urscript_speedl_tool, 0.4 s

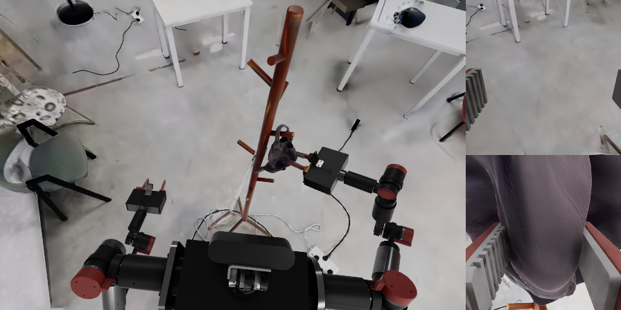R 233 764 420, -77 34 55, 57 -4 82, 35. L -326 1074 455, 9 40 91, 99 2 -10, 70. Camera 2012, 2 87 49, 100 -3 0

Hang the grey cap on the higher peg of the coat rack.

speedl(in_tool([-0.033, -0.006, 0.024, 0.00, 0.00, 0.00]), a=5) # right
rq_move(162) # right
speedl(in_tool([0.000, 0.000, 0.000, 0.00, 0.00, 0.00]), a=5) # left
rq_move(0) # left
